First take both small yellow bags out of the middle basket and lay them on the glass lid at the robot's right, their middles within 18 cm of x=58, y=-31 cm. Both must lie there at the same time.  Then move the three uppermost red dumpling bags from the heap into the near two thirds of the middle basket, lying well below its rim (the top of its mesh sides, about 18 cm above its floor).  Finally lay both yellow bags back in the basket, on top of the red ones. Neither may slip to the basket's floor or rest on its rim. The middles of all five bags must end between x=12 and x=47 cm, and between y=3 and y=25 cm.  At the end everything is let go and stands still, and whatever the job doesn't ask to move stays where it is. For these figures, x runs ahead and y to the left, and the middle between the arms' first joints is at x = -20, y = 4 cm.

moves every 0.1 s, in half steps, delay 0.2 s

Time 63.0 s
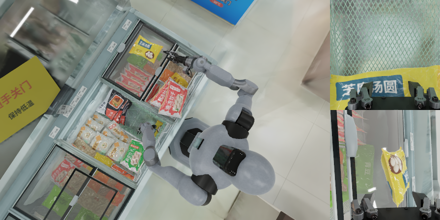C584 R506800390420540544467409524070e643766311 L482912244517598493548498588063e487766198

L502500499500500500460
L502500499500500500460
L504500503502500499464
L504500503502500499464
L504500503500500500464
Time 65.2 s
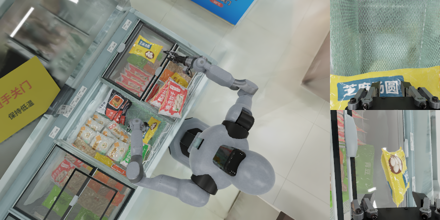C584 R506800390420540544467409524070e643766311 L468865250515599493548499588037e466738183

L455378522513510525490
L457380521513510525490
L459378525516512525490
L458378528516514525490e493450454
L462376530515516524490
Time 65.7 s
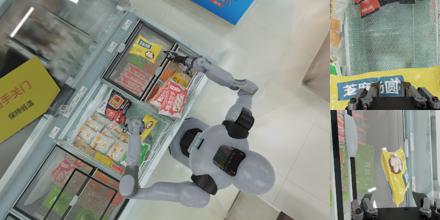C584 R506800390420540544467409524070e643766311 L459837255498600503555499583037e461724171

L466378537518518520490
L467378539519518522490
L469390544519520522490
L476400552520524519490
L479414557521526518490e501454486
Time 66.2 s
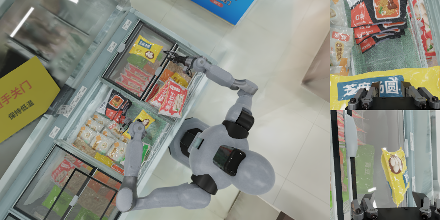C584 R506800390420540544467409524070e643766311 L452809263481596519568499574037e460712162

L479422562521528518490e501452490
L483430560521528518490
L482432558521528518490
L484444545517522514490e503460496
L484452536513514511490e502450504
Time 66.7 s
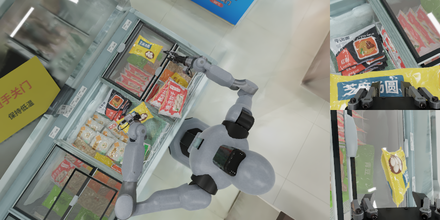C584 R506800390420540544467409524070e643766311 L450791278476588542585498553037e460704160

L482470517505506509490
L487484505
L488490502
L485490501
L485490501
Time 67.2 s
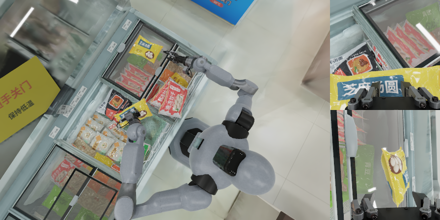C584 R506800390420540544467409524070e643766311 L450784284476584550590499544037e460698160

L489492501
L494496501
L496496500
L497498499
hold
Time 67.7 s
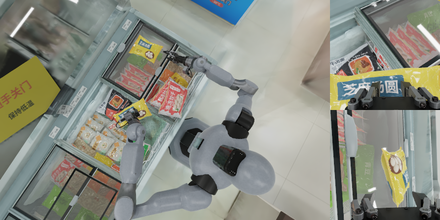C584 R506800390420540544467409524070e643766311 L448783284475583550589500545037e460698161

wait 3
L497502511503500501490e498502505
L487510543509502500490e497510527
L480526584513504499490e492520557
L474542615518504499490e492532584
L477548641522508502490e497542602
L485552656525514504490e504552614
L501554664526520506490e513560619
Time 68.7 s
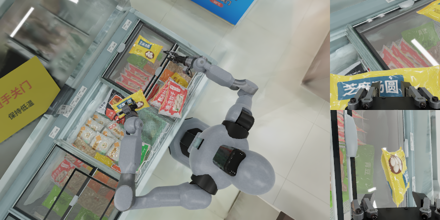C584 R506800390420540544467409524070e643766311 L444786300476577559591496542037e459701169

L519554659524524507490e523564617
L539548645523526508490e533564610
L551540625521528509490e538560598
L556536602518526508490e537552580
L546530571513520507490e533540560
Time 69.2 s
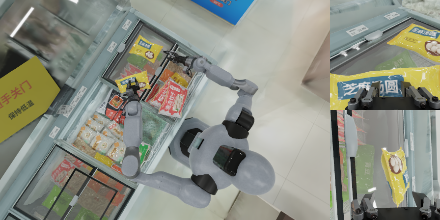C584 R506800390420540544467409524070e643766311 L450796345488557582598495518037e464716200

L531520540507512505490e522524536
L510510515e509510513
L501506502
L502506499
L504506500
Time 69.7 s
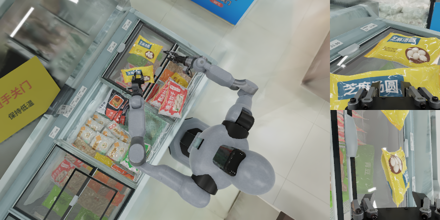C584 R506800390420540544467409524070e643766311 L458800358496549587600499505037e470723212

L504506500
L504504500
L504504500
L504502500
hold
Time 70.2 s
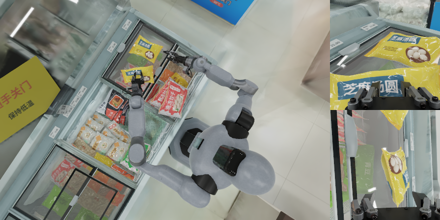C584 R506800390420540544467409524070e643766311 L458801358496549587600499505036e470724212

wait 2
L503530505
L501560511
L500580509
L495552503497498499526
L490522499498498501526
L491512496498500501523e502516495
L497510495497500499507e502516495
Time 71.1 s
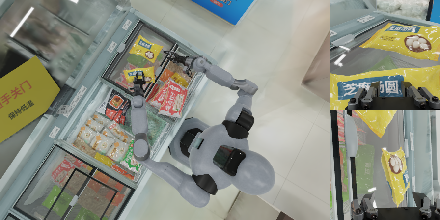C584 R506800390420540544467409524070e643766311 L459811361497549587600498505046e474731216

L497508495
L497508495
L496494477
L498480460
L498458455
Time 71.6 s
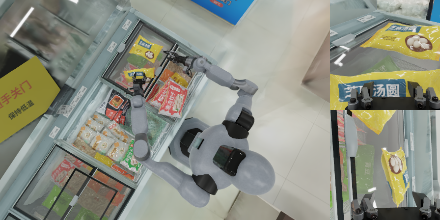C584 R506800390420540544467409524070e643766311 L459811361497549587600498504061e475733216

L505446459
L507424455500502500460
L506408453500502500460e465454428
L506424469501500502460e476470447
L507454484503500501468
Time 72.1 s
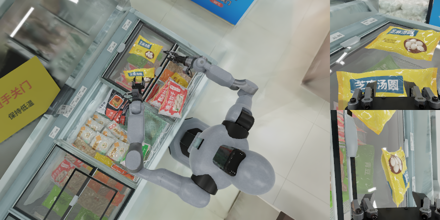C584 R506800390420540544467409524070e643766311 L458800348497550586600498505041e466724202

L510486492500502500480
L498494496500500500493
hold
hold
hold
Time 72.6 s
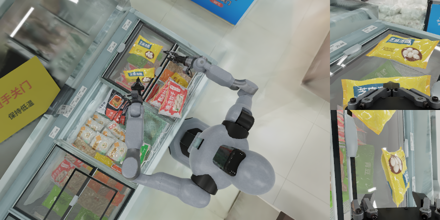C584 R506800390420540544467409524070e643766311 L459792345497549587600498505000e463720196

hold
R506502490501494502500 L506502490498502501500
R514502481501488502500 L514504481496504500500
R523504480501486502500 L518506474496504500500
R522500481501486502500 L521506475496504500500
R522504481500488500500 L519508476495504503500
R517502486502490499500 L514506481
R517502486501490502500 L514508481496502502500
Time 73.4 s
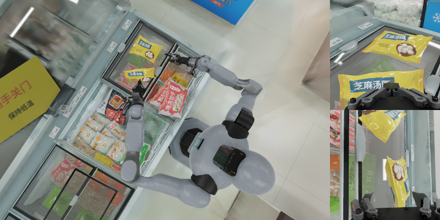C584 R510801385415539535466408520070e649763310 L463792340499551586600498502000e462719192

R520500482501488502500 L517510477496502500500
R523504480501488502500 L519508476496504500500
R521502480501486502500 L518508474496504500500
R521504480500486500500 L518508474496504502500
R518502488500490500500 L516506480
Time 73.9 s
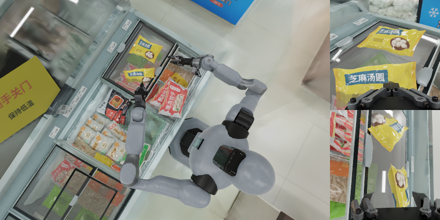C584 R514801380411537525466407515070e654759309 L467793335501554584600499500000e461717189

R517502486501490502500 L516506480496502500500
R520502482501488502500 L517506477494504501500
R522504481503488501500 L516506475495504503500
R522502481503486501500 L518508474
R521504480500486500500e516462516 L521510475496504500500
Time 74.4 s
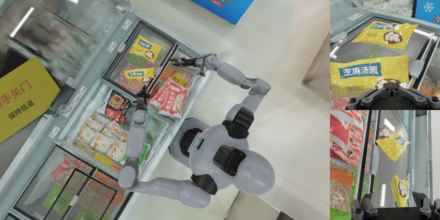C584 R519801375408536515465407510070e657755310 L471794330503556582600500497000e460716185

R517502489500490500500e513458520 L516508480
R518506483500488500500 L513506482496504502500
R521508477500488500500 L517508477
R523506480502488499500e511458519 L518508474496504500500
R521502480501486502500e506446528 L520508473494504501500
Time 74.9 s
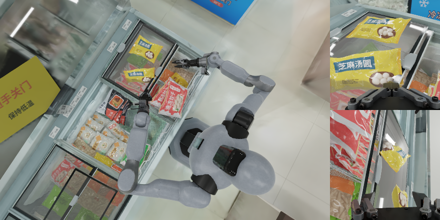C584 R523801369406535504466406506070e660748312 L475795325505559581600501494000e460714182

R522508479500484500500 L516506475495504503500
R520514482499490498500 L516506480
R517506486500490500500e500456525 L514508479496502500500
R518502479501486502500e498442533 L517508477
R524510478504486498500 L517508477496504502500
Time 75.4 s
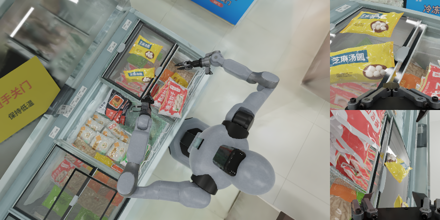C584 R528801364406533494467406501070e661740316 L479796319506561579600501491000e459713179

R525512475502486499500 L520510473496504500500
R522504479501486502500e491458525 L518508474496504500500
R516502487500490500500e486446533 L516506480
R518510483501488497500 L514506481496504502500
R521508477500488500500 L517508477495504503500
